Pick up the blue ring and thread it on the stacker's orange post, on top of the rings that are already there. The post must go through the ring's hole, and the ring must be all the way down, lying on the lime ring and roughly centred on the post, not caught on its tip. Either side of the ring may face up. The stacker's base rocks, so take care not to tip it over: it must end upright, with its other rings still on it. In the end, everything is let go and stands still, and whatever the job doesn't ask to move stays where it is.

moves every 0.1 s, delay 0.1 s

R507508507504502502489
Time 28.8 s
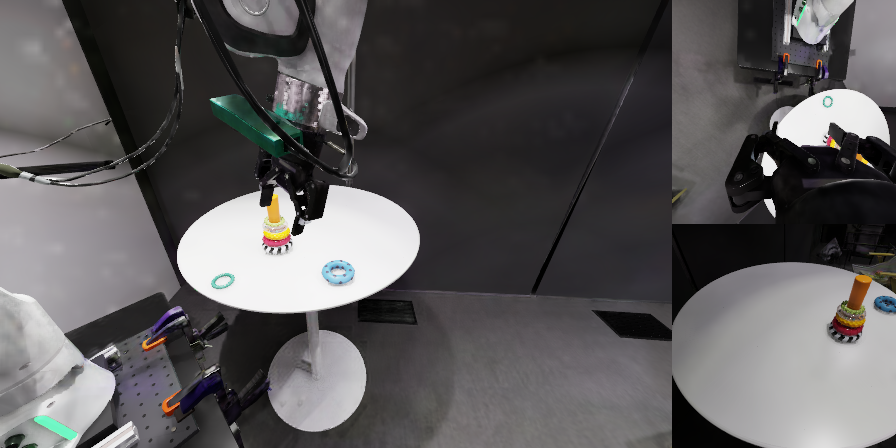C529 R474552345469595502430476567088e388456303

R515515514507503503489
R524524521510504504483
R532529525510504504491
R535530526509503504493
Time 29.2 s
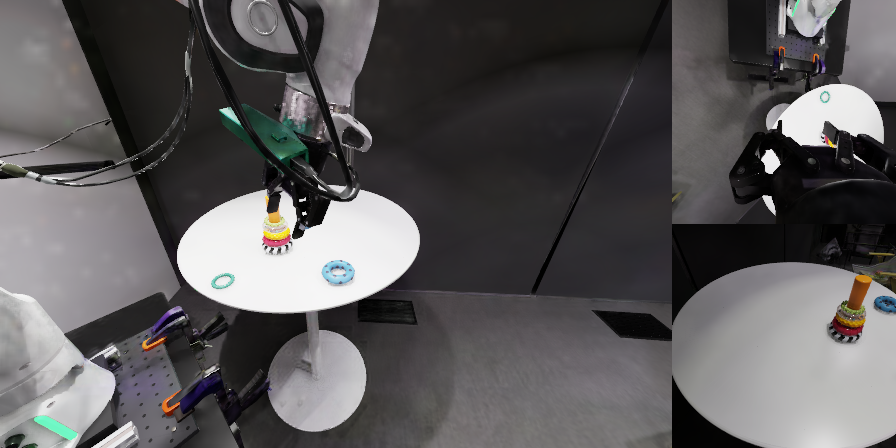C529 R476554347467594507433471568075e390456305

R538531528509503504491
R539531529509503504491
R539530528509503503491
R539531526509503503490
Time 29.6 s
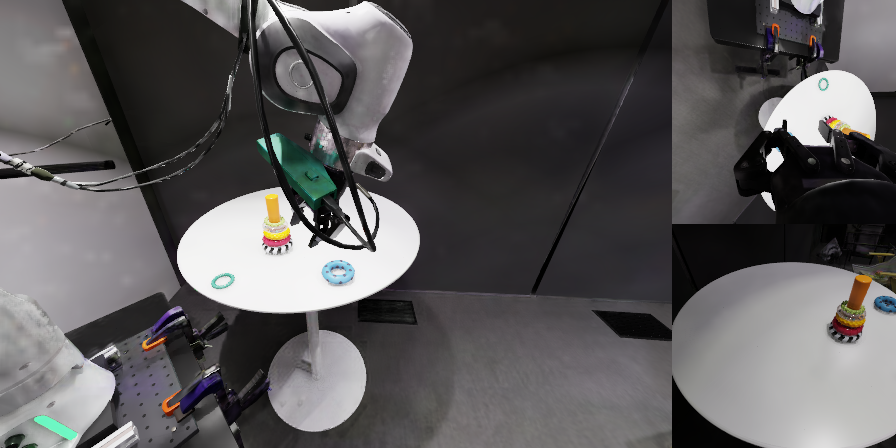C529 R484565356463591519438461568059e402459314

R539532526509503503492
R539531525509503503494
R539533524509503503494
R539534525510503503493
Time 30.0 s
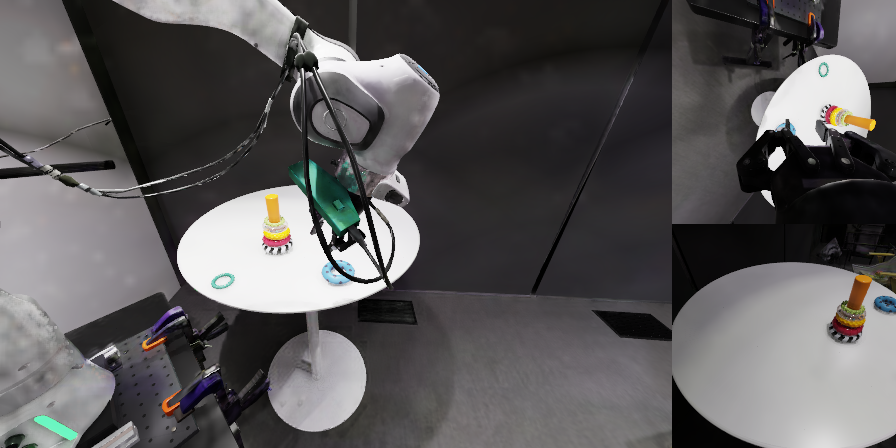C529 R492574363460588528443453567049e413464322

R538534525510503503495
R536535525510503503495
R534536525510502503495
R533536525510502503495
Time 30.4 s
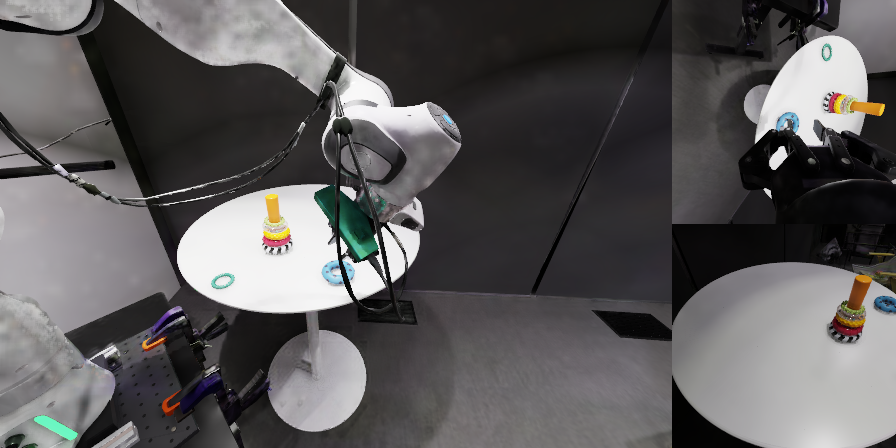C529 R501585369459584537447445565041e424471328

R525525519507501502500
R522523517507501502500
R519519515508501502500
R517517515508502502500
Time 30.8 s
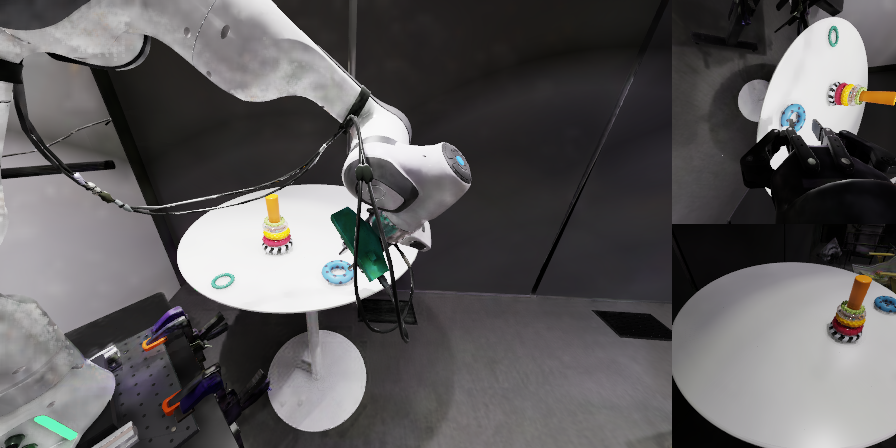C529 R506594373458581542450441563038e432478331

R515516512508502502500
R513514511507501502500
R511511509507501502500
R510508509507501502500
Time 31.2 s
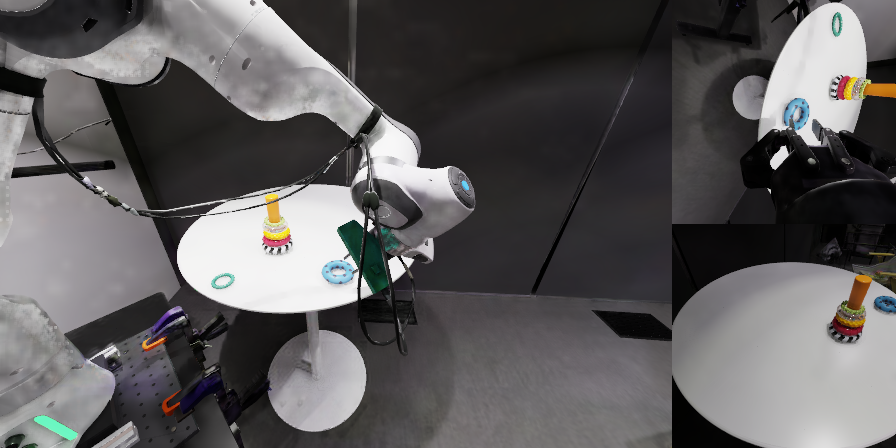C529 R509600377458577547453437561038e437483332

R508507508508501502500
R507506507508501502500
R506505506508501503500
R506504506507501503500
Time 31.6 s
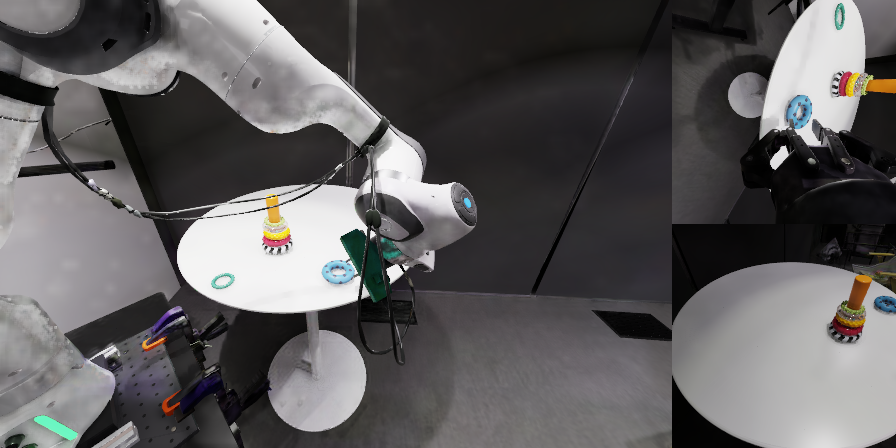C529 R510604378458575551455434560038e440486332

R505501506506500502500
R505499506505500501500
R504497505504499501500
R504495505504499501500
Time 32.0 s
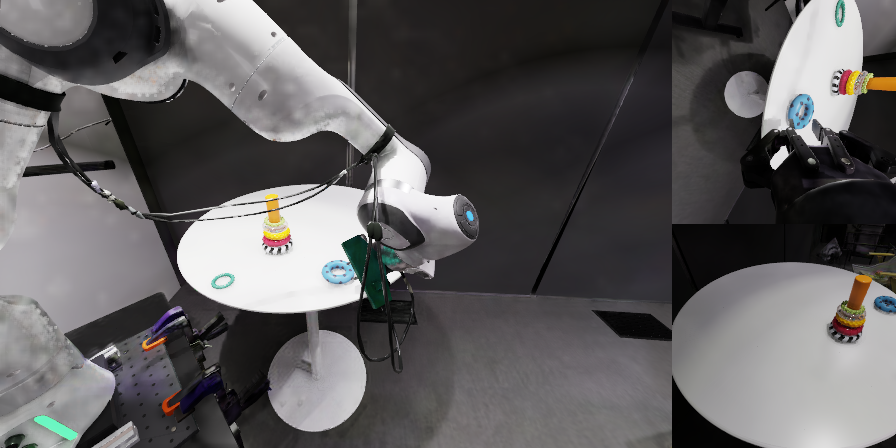C529 R511606378457573553456432559038e442488332

R504495504504499501500
R504495504504499501500
R503497503503500501500
R502499502
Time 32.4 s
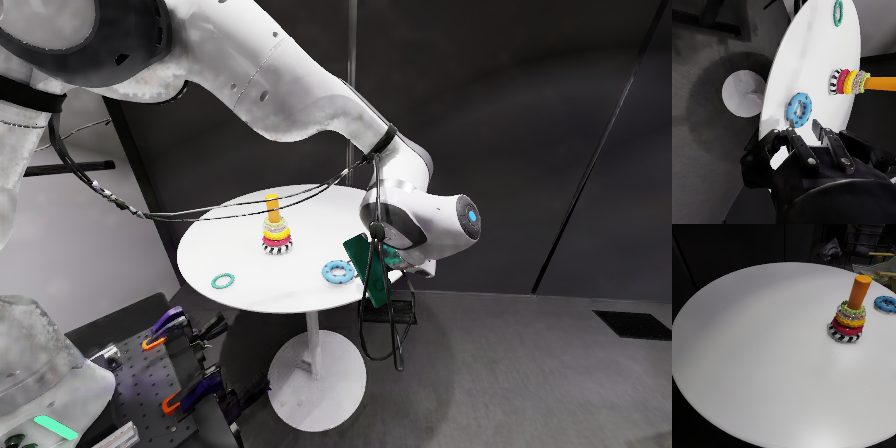C529 R511605379457572555457430557038e442488331

hold
hold
hold
hold
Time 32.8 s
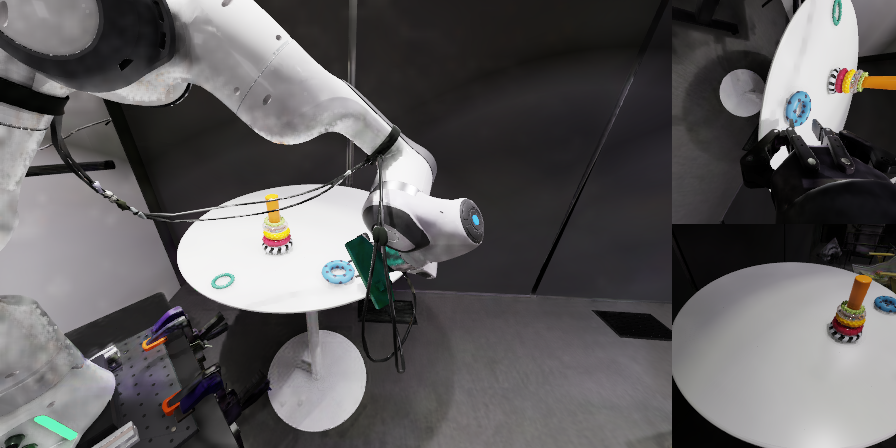C529 R512605379456571556457429556038e443489331

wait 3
R495512504
R492521507
R491526508
R490529509
R492527509
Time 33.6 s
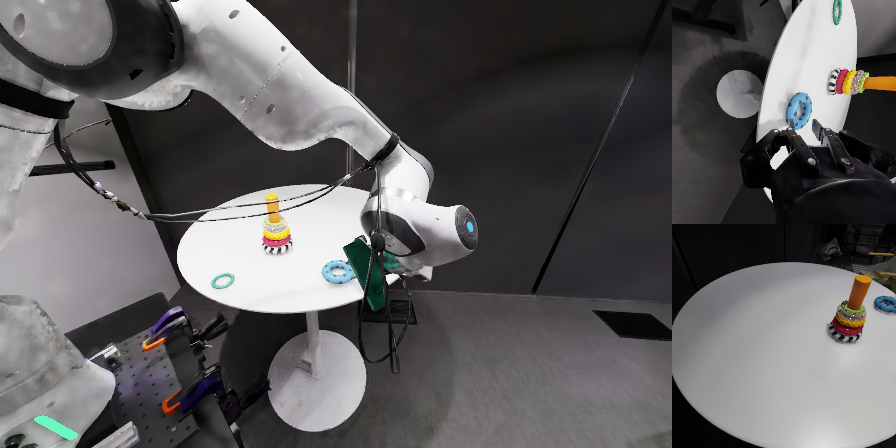C529 R509608381455569556458428555038e444491332

R493524509499501497500
R495518507498501497500
R496515505498501497500
R496513504498501497500
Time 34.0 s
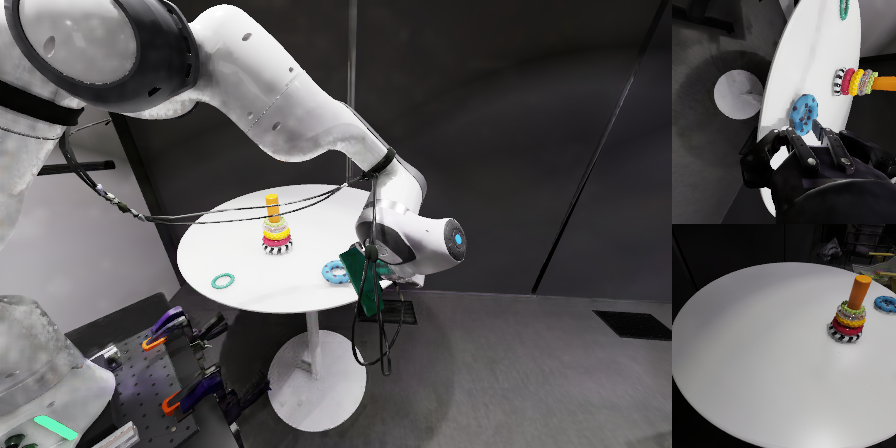C529 R507614384454569557458427554038e445493333

R496513504498501497500
R496513503498501497500
R496514503498501497500
R497515502498501497500
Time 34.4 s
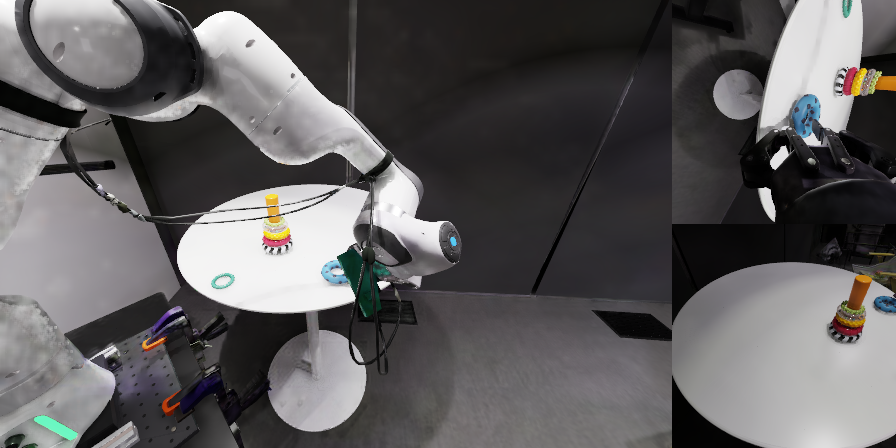C529 R507616385454568557458427554038e445494334

R498513501498501497500
R498510500498500497500
R499508500498500497500
R499508499498501497500
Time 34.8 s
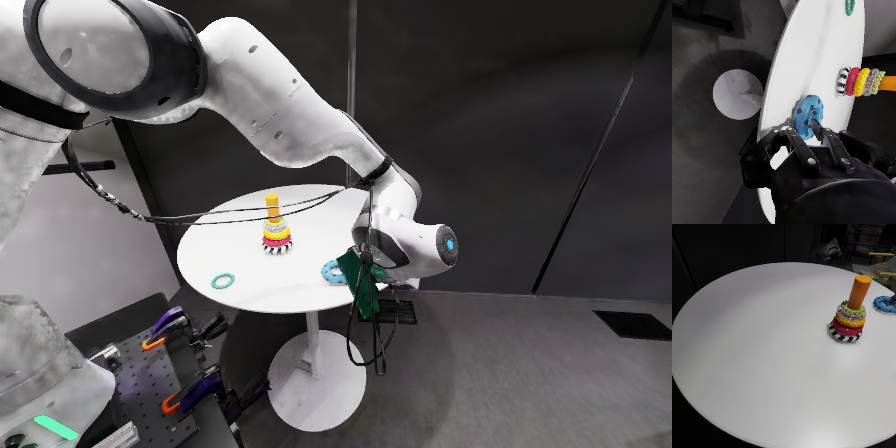C529 R506617386454568557458427554038e446495334

R499508499498501497500
R499508499498501497500
R499508499497501497500
R499508499497501497500
R499508499497501497500
R498508499497501497462
R498507499497501497462
R497506499498500498466
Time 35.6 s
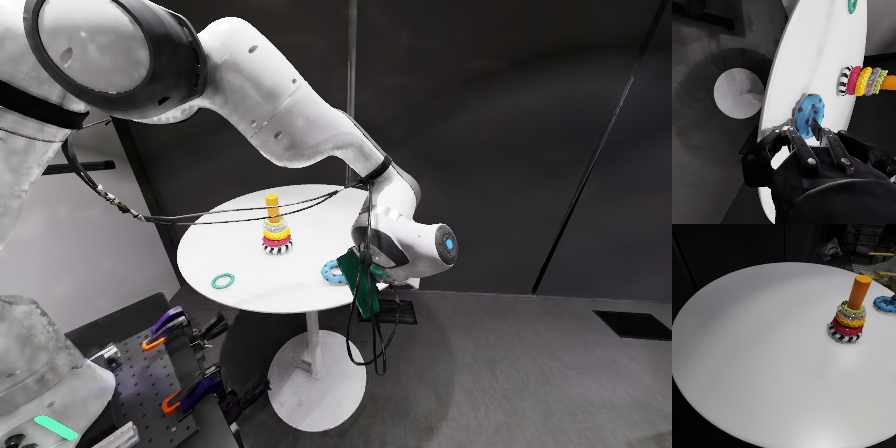C529 R507618386455569557457428555031e445495334

R497502498498500499472
R497502498498500499473
R497502498498500499473
R497502498
R497502498
R497502498
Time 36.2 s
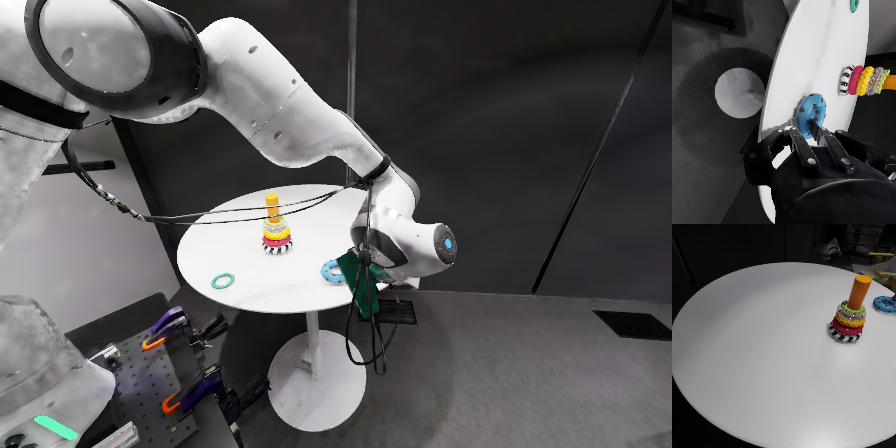C529 R507618386456570557457428555028e445495335

R497502497
R497502497
R497502497
R497502497
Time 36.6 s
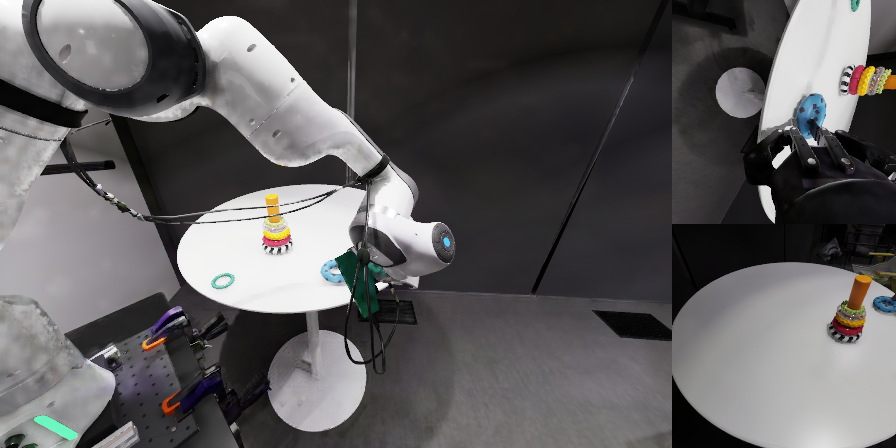C529 R507618386456570556457429555028e445494335

R497502497
R498502497
R498502497
R498502497
R498502497
R498493497
R497485497
R496467499
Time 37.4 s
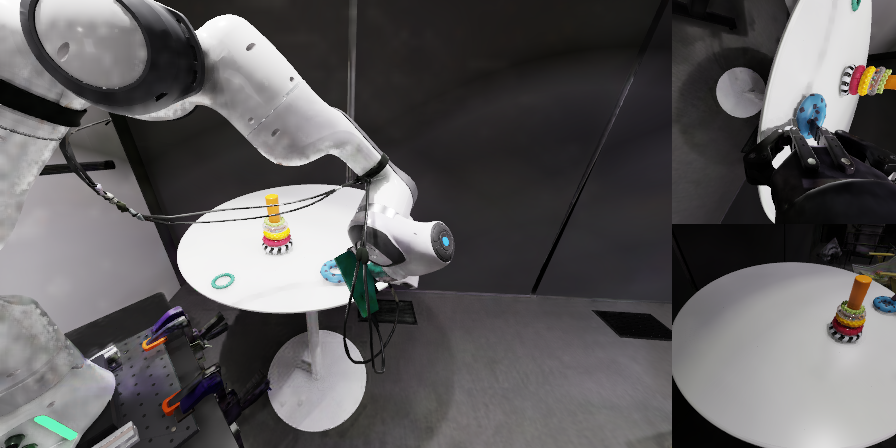C529 R506618386457570556457429556028e444493335

R495450500
R492431504
R486418506
R476413510
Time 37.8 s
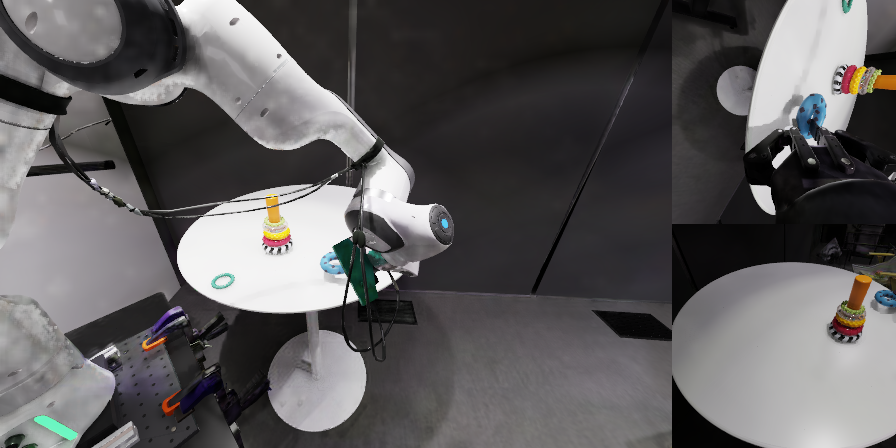C529 R506609388458572556455430556028e440488334

R477434506499500503490
R472437508499500504490
R466441512499500504490
R460438517499499504490
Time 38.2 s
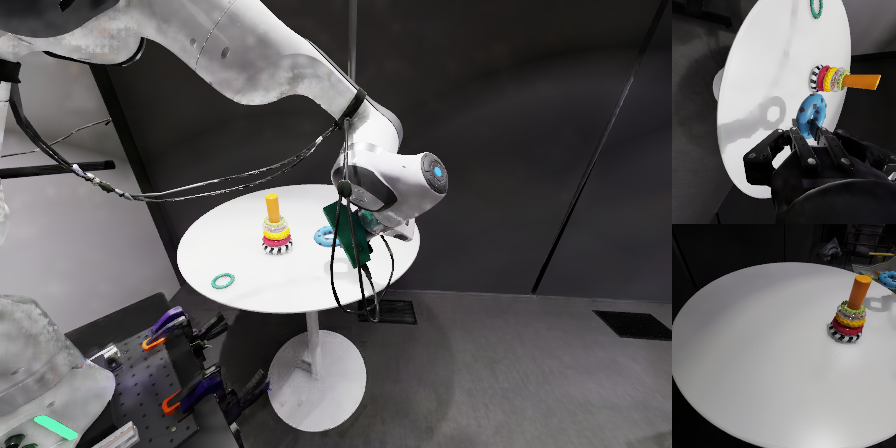C529 R502592392459572556454431555027e432478332

R453437523499499504490
R448437527499499504490
R449446526498500503490
R453455524498500503490
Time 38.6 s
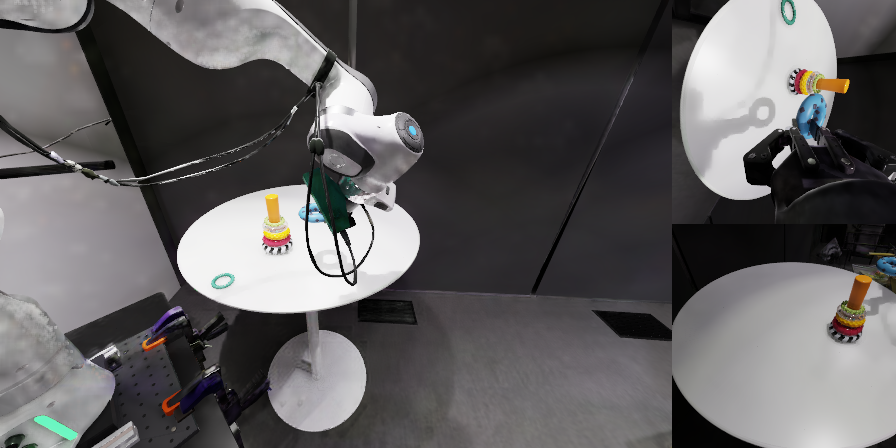C529 R490575402458571557455429555027e420469330

R458464521
R472475512
R474479513
R473481515
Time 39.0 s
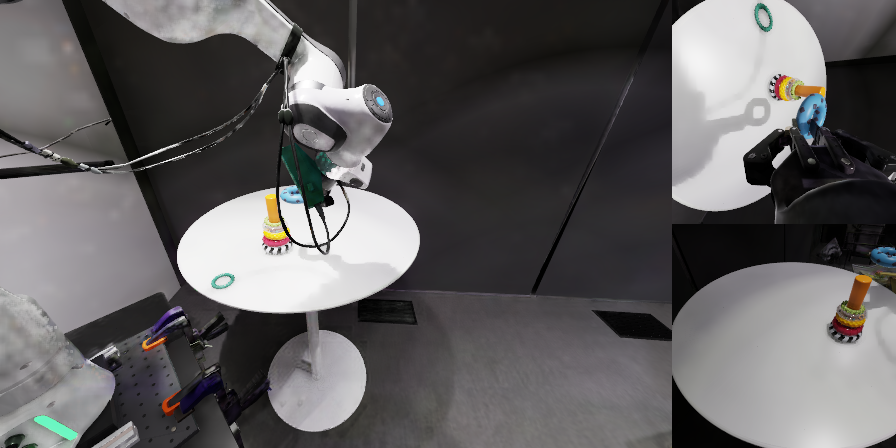C529 R478567410456570556455429554027e412464327

R468479521
R475481517
R475481518
R478483517
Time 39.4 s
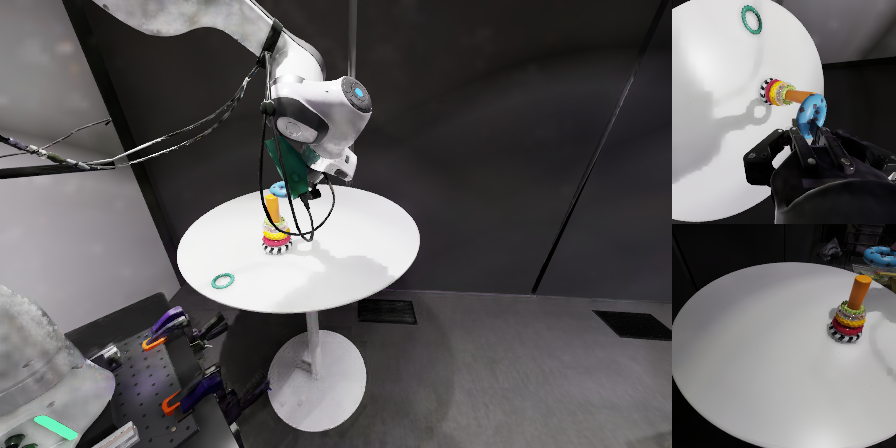C529 R471565415456571555455430555027e407462326

R479484517500503501490
R480485517500503501490
R484485515501503502490
R487485512501503502490
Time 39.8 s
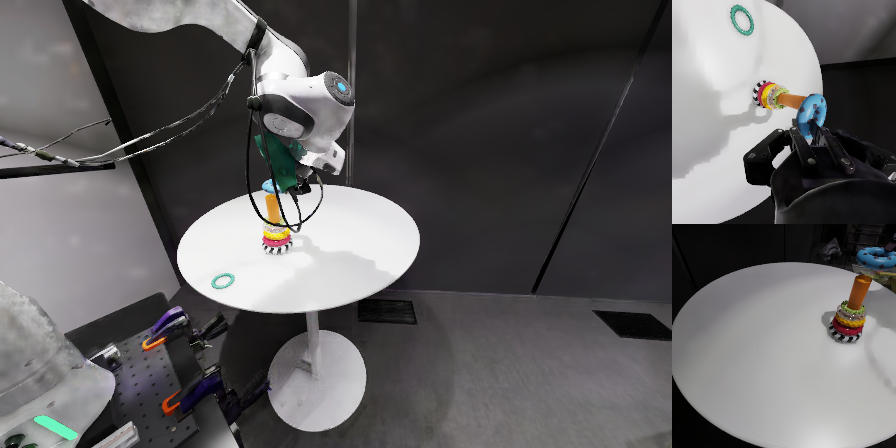C529 R463564420457572554454431555027e404461325

R490486510501503502490
R492486509501503502490
R493486510501503502490
R493486511501503502490
